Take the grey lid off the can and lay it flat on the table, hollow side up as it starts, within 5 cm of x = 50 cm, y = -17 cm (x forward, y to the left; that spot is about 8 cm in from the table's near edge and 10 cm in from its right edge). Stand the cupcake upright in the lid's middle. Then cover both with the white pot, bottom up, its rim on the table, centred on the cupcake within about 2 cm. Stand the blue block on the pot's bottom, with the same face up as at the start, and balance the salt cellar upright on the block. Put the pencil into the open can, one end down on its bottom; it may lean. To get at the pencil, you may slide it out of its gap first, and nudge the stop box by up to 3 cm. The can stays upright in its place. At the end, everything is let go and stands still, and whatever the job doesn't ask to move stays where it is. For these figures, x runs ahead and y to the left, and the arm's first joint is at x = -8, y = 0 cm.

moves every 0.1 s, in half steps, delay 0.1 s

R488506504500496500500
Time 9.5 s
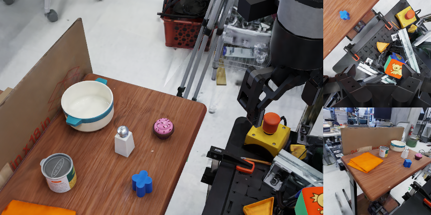C548 R546611348502600500591498542085

R476512506500492500500
R444530513500482502500
R422542519500476502500
R394558524502468502500
R382564526502464502500
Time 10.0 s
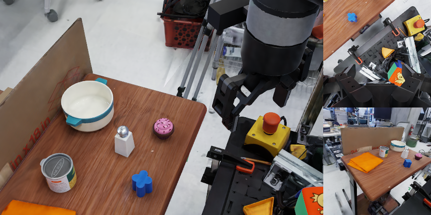C548 R536616351500600501585499552085

R373568528502462504500
R375566530500462504500
R375566530500462502500
R375568528500462502500
R375568528502462502500
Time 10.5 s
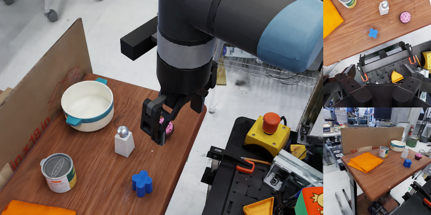C548 R507631358497600502566500575085

R375568528502462504500
R375568528502462502500
R375570528500462502500
R377572528500462502500
R377574528500462502500
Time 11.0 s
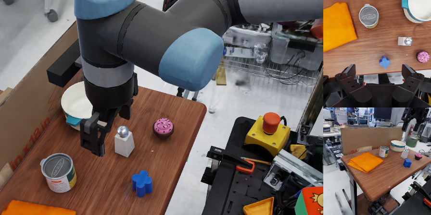C548 R479646365494600502541500591085

R382580526502466502500
R384584524502468502500
R402588518500476502500
R416588515500482500500
R448572507500492500500
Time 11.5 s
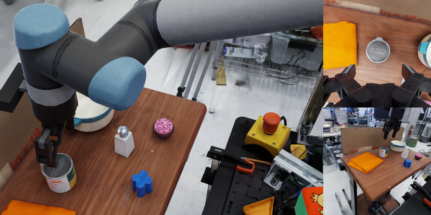C548 R451665371491600502517500599085

R468554503
R490528498
R496514498
R500504496
R502504498
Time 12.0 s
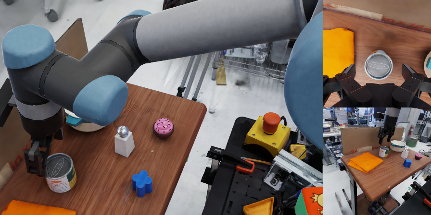C548 R447671372491600502516500599085

R502504498
R502506498
R502504498
R502504498
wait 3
R506516500498500492500
R510530500496500484500
R510540500496500484500
R506540500498500490500
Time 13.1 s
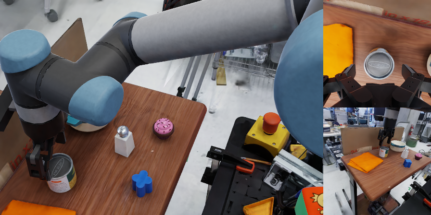C548 R449675371497600500516500599085

R502526502
R500510502
hold
hold
R498498502502500500460
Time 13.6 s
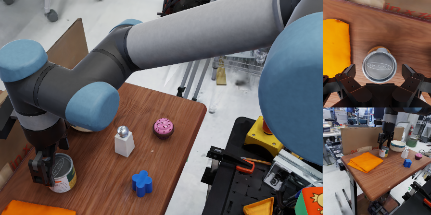C548 R449679371500600499516501599085

R498496502502500500460
R498498502500500500460
R498498502500500500460
R500498500500500500460
R500498500500500500460
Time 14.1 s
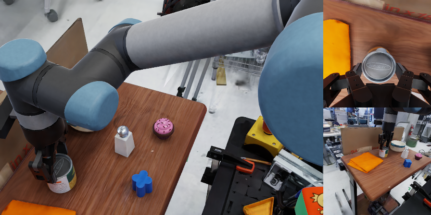C548 R449679372500600500516500599062

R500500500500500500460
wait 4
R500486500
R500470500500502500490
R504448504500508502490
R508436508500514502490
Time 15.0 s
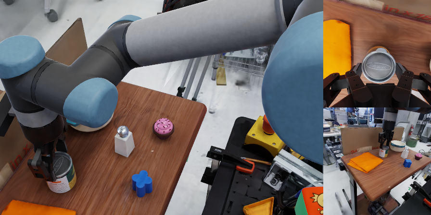C548 R449676372501600500516500599061

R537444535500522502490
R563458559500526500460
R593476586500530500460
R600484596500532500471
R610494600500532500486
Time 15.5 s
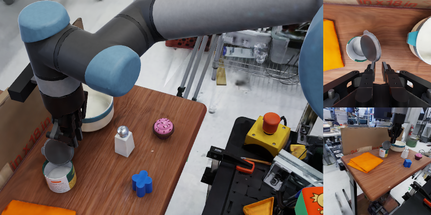C548 R464667385501600499536500593002

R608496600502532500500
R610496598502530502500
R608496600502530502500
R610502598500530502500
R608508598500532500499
